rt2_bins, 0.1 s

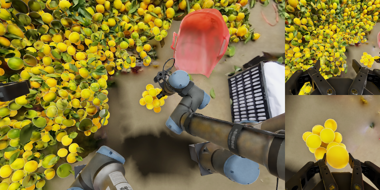R 400 -136 131, 3 -2 -100, 49 -87 3, 59. L 380 378 606, 49 -2 -87, -2 -100 0, 88. Camera 239 94 958, 20 -11 -97, -16 -98 8

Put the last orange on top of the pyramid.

0 128 128 128 128 129 129 198 128 128 128 128 128 128 0
